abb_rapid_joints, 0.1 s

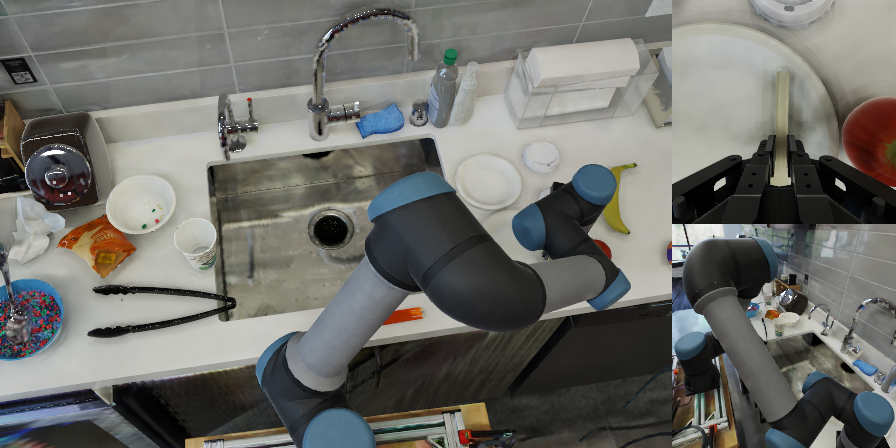R joints -245 -58 99 -132 -90 -45, 383 -508 209, 0 -1 -100, -35 -94 1, 10. Camera -210 31 1531, 48 -6 -88, -12 -99 0
MoveAbsJ [-245.1,-58.1,99.2,-131.5,-90.0,-44.8], vmax, fine, tool0;
g_MoveTo 10.3;

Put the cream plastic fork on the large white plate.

MoveAbsJ [-244.9,-57.6,98.9,-130.9,-90.0,-44.6], vmax, fine, tool0;
g_MoveTo 24.1;
